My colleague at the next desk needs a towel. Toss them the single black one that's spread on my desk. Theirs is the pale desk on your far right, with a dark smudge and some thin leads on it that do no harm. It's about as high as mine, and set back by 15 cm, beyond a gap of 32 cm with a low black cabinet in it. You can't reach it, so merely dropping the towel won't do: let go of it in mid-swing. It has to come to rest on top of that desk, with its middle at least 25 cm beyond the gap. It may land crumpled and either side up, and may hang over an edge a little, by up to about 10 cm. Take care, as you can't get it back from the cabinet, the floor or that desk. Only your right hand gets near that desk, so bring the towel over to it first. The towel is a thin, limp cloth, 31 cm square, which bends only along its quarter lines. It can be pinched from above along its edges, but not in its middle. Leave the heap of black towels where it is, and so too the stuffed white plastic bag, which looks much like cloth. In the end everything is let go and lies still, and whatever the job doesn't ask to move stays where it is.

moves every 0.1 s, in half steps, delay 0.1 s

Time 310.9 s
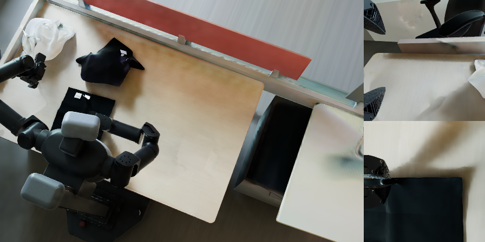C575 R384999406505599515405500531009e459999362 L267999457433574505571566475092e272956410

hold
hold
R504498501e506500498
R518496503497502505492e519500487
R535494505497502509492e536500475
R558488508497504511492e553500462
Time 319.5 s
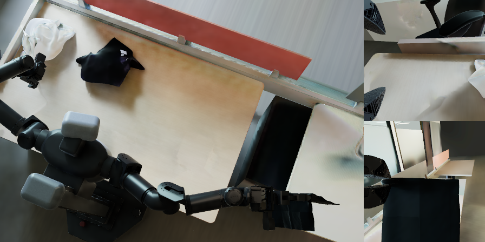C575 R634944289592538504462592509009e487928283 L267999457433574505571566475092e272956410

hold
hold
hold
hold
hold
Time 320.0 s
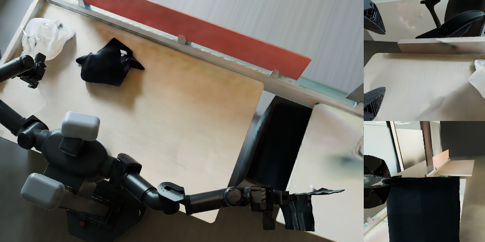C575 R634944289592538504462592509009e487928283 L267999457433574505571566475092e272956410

hold
hold
hold
hold
hold
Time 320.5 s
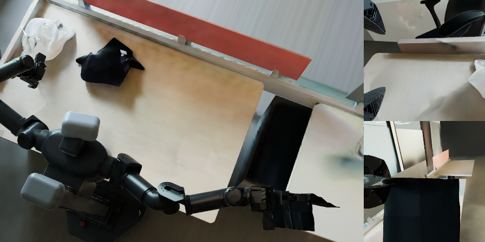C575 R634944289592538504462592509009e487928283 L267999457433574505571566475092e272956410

hold
hold
hold
hold
hold
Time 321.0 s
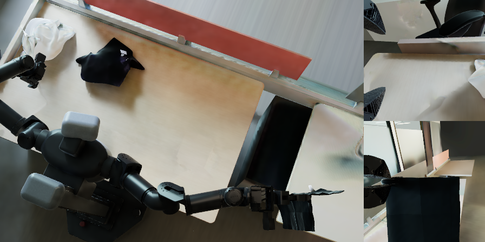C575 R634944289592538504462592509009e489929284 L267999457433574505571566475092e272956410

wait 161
R510500499
R522500497
R530500496
R530500496
R528498495
R504498499
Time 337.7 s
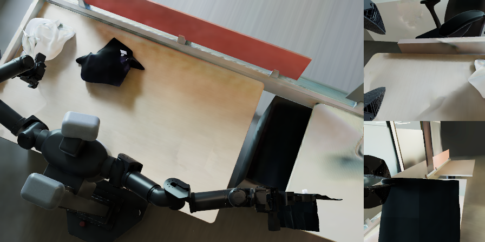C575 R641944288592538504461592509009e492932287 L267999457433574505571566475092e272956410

R481498500
R470496504
R469498502
R472502505
R496500499
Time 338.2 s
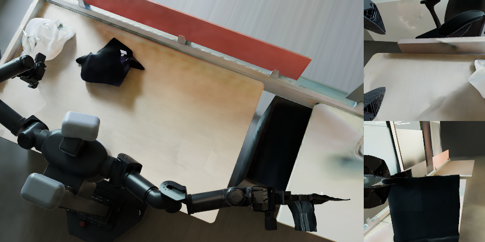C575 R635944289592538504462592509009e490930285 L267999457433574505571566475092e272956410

R518500496
R530500494
R530500496
R528498495
R504500499
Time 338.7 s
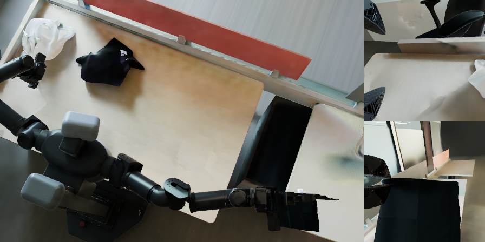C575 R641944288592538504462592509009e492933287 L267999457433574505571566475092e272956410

R480500502
R468496504
R469496502
R472500503
R496500501
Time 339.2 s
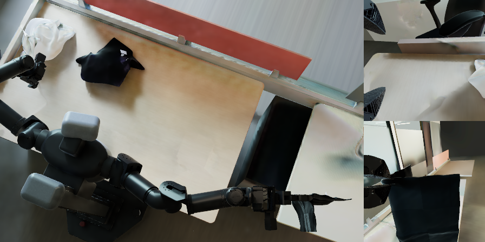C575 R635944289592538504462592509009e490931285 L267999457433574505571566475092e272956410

R518500496
R530502494
R530500496
R528498495
R504500499
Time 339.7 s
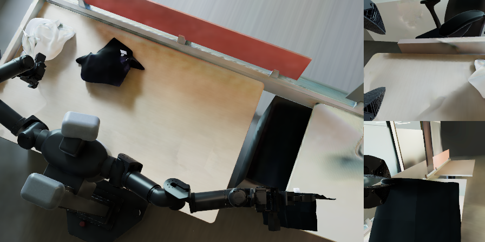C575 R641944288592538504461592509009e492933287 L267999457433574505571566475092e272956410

R481500500
R470496504
R472496503
R494500502
R518500496
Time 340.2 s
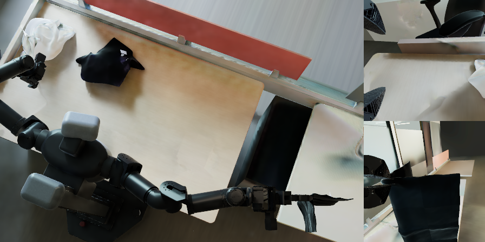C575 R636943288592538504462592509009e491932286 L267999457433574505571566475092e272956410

R530502494
R530500496
R526498496
R503498497
R481500500
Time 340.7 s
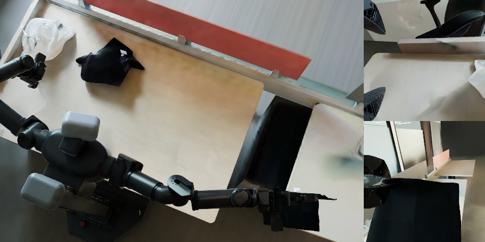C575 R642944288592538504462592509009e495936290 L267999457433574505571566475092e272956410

R470496504
R470498504
R472500505
R494500502
R518500496
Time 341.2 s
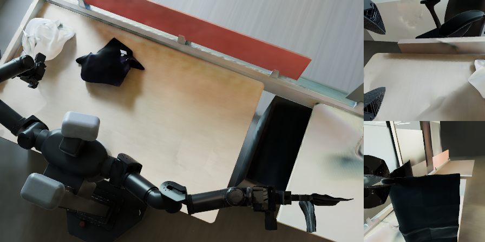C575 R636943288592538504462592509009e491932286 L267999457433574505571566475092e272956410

R530502494
R530500494
R528498495
R504500499
R481500500
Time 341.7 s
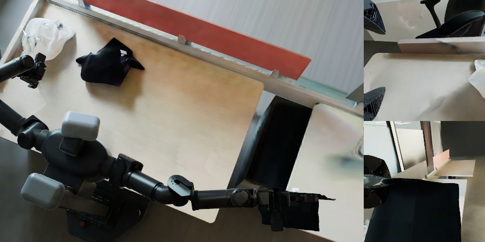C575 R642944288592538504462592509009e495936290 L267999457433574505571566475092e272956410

R470494504
R469496502
R472502505
R494502500
R518500496
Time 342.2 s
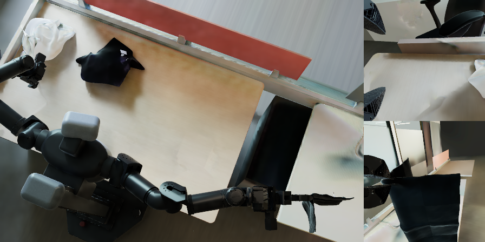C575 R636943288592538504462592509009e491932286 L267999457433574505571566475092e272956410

R530500494
R530500496
R528498495
R504500499
R481500500
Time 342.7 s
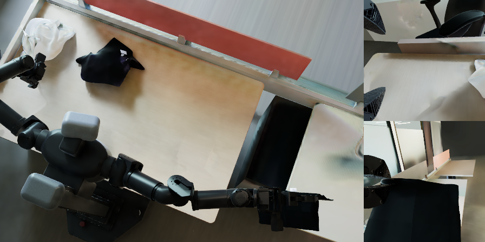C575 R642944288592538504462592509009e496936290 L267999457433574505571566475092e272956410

R470496504
R469496502
R472500505
R494500500
R516500497
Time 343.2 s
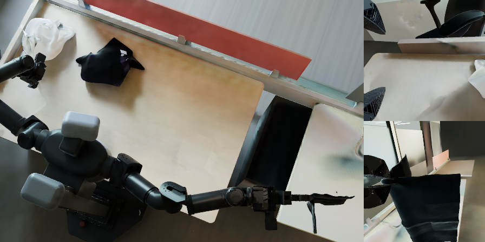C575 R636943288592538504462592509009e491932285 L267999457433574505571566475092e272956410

R524502496
R522500497
R520498496
R520500496
R516500497
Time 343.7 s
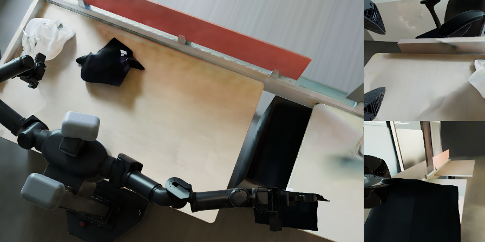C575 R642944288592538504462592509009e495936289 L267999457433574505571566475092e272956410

R502500499
R490498501
R486496502
R487498500
R490500501
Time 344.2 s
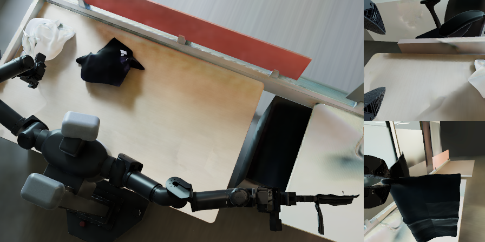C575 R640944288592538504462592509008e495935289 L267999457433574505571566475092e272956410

R490498501
R489496499
R489496499
R490498501
R490500501
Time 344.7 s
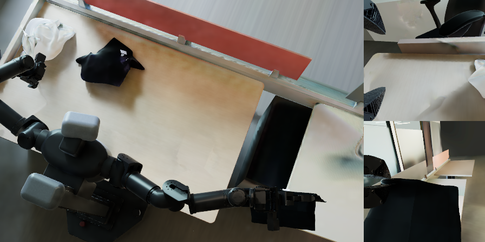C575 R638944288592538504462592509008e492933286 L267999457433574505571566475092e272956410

R490498501
R489498499
R489498499
R489498499
R494498500
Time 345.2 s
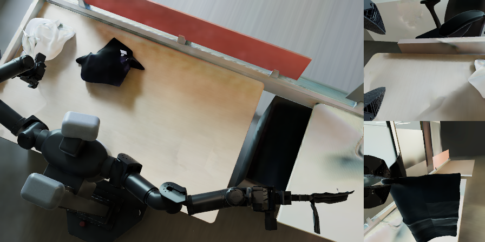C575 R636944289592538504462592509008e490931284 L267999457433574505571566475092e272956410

hold
hold
hold
hold
hold
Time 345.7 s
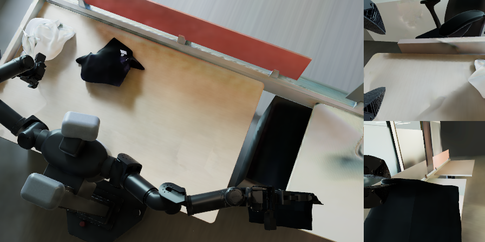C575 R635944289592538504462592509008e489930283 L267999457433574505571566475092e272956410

hold
hold
hold
hold
hold
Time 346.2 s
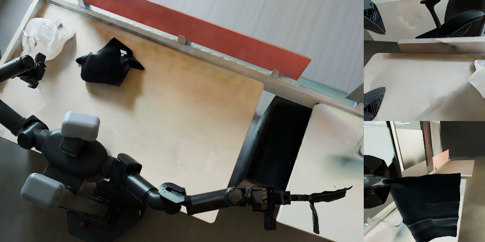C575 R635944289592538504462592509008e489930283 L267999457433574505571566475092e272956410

hold
hold
hold
hold
hold
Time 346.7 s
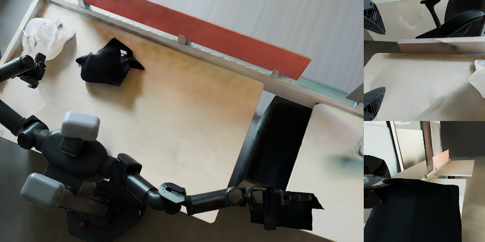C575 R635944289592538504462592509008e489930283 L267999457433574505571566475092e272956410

hold
hold
hold
hold
hold
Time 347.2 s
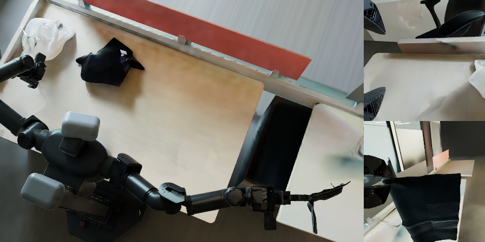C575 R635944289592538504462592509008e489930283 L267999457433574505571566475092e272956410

hold
hold
hold
hold
hold
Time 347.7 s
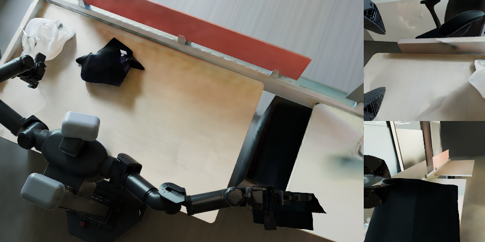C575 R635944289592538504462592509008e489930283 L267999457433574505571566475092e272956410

hold
hold
hold
hold
hold
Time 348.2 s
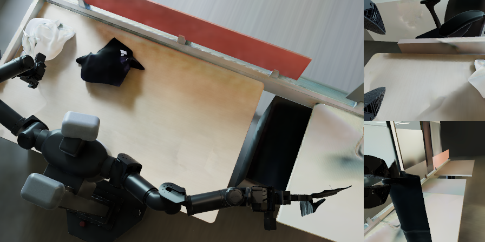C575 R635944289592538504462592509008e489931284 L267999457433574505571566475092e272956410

hold
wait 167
R512500498
R524500496
R530502496498500501492
R528502497
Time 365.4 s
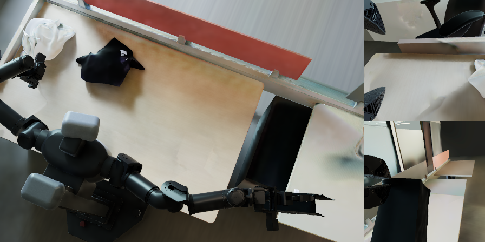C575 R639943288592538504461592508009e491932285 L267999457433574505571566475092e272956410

R506502498
R484502501
R470498506
R470500504498500501492
R472504505
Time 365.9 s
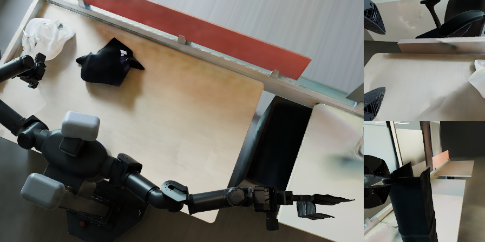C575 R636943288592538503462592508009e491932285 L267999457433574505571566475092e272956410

R496504501
R518502498
R530502496
R530502496
R528502495498500501492
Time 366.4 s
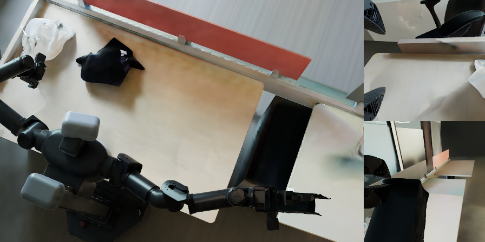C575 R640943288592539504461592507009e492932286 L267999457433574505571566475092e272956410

R504502499
R482502502
R470498506
R470500504
R472504505
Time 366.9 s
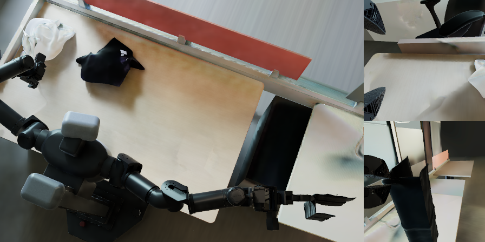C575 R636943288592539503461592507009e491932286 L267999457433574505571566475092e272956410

R496502501
R518502498
R530504496
R530504496
R528502495
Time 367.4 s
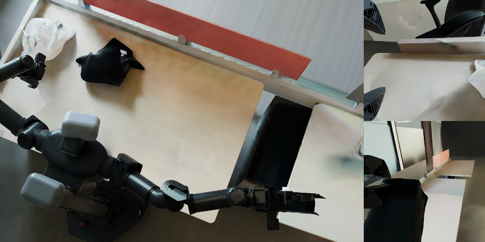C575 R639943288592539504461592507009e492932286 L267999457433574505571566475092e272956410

R504500499
R482500502
R470498506
R470502504
R472504505
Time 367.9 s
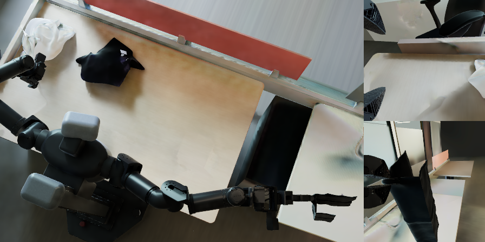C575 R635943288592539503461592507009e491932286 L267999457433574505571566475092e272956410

R496502501
R518502498
R530504496
R530502496
R528502495
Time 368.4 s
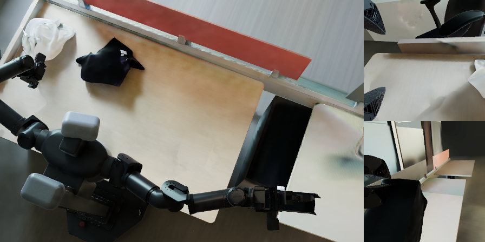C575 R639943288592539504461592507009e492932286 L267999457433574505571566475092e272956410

R504502499
R482502502
R470498506
R470500504
R472504505
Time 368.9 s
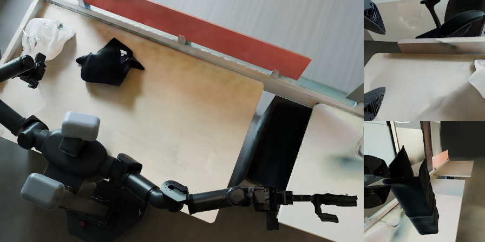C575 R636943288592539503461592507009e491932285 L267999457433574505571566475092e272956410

R496502501
R518502498
R530504496
R530504496
R528502495
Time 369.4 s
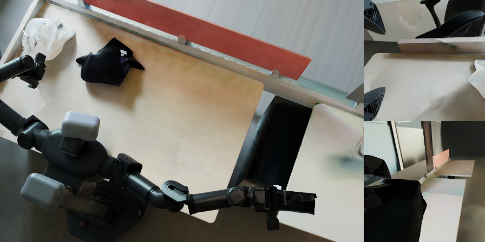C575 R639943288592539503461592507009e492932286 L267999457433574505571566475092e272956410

R504502499
R482500502
R470498506
R470500504
R472504505
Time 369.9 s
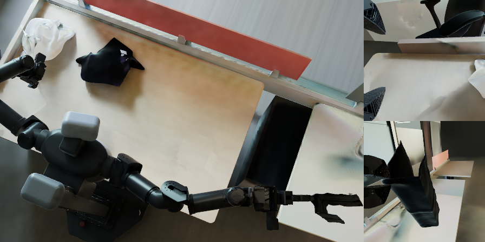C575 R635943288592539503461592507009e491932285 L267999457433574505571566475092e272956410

R496502501
R518502498
R530504496
R530502496
R528502495
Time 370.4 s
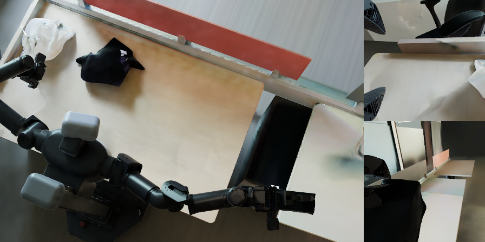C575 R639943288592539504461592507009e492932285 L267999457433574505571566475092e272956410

R504502499
R482502504
R470498506
R470500504
R472504505
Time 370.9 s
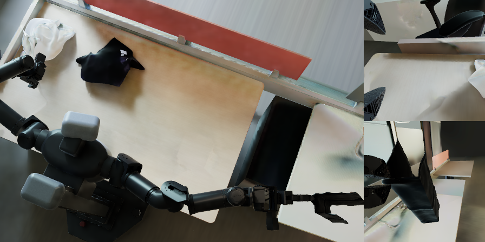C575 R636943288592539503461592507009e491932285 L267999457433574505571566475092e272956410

R496504501
R518502498
R530502496
R530502496
R528502495
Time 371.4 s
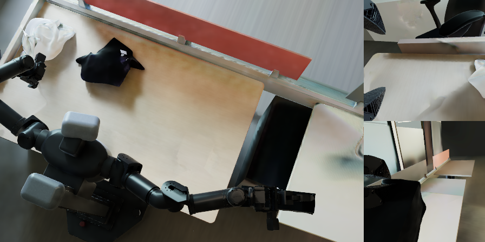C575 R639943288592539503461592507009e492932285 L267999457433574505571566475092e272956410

R506502498
R482502502
R470498506
R470500504
R472504505
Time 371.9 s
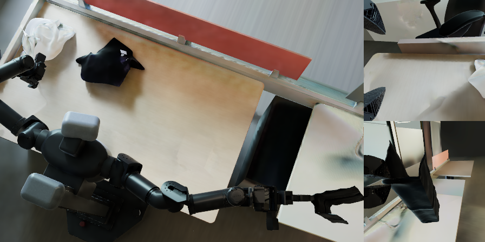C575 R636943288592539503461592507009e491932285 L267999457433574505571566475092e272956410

R496504501
R518502498
R530504496
R530502496
R530500494
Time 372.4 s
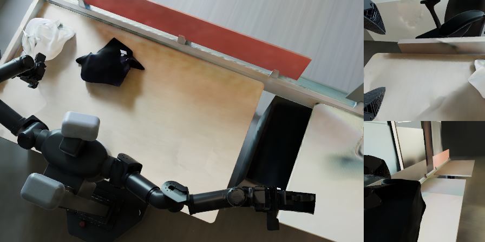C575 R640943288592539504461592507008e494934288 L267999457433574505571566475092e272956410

R528502495
R518502496
R502492499500502500540
R492480503500502500540
R488472502500500500540
